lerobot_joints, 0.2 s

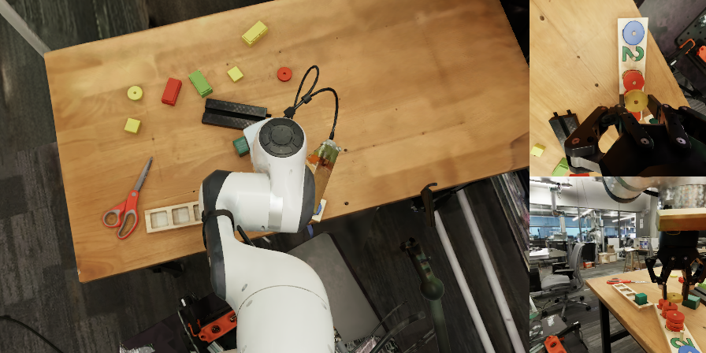R joints -25 -22 -2 -158 1 137 -70, 337 -168 83, 2 0 -100, -68 73 -2, 37. Camera 119 -40 1118, 23 -11 -97, -44 -90 0
{"j1.pos": -25.2, "j2.pos": -21.8, "j3.pos": -1.9, "j4.pos": -158.3, "j5.pos": 0.9, "j6.pos": 137.5, "j7.pos": -70.5, "grip.pos": 46}

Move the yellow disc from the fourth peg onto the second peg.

{"j1.pos": -30.5, "j2.pos": -28.9, "j3.pos": -6.7, "j4.pos": -167.8, "j5.pos": -3.8, "j6.pos": 145.4, "j7.pos": -77.4, "grip.pos": 1}
